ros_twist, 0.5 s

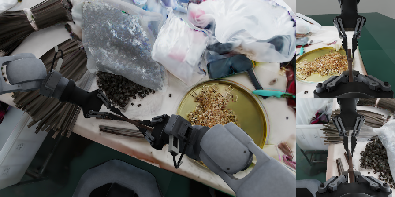R 350 -5 193, 3 66 -75, 100 -4 0, 13. L 353 46 185, -3 -93 -38, -100 3 0, 8. Camera 274 -62 876, 23 9 -97, 37 -93 0

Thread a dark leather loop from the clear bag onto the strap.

right_twist: {linear: {x: 0.000, y: 0.005, z: -0.002}, angular: {x: 0.00, y: 0.00, z: 0.00}}
right_gripper: {position: 0.009}
left_twist: {linear: {x: 0.000, y: 0.000, z: 0.000}, angular: {x: 0.00, y: 0.00, z: 0.00}}
left_gripper: {position: 0.000}
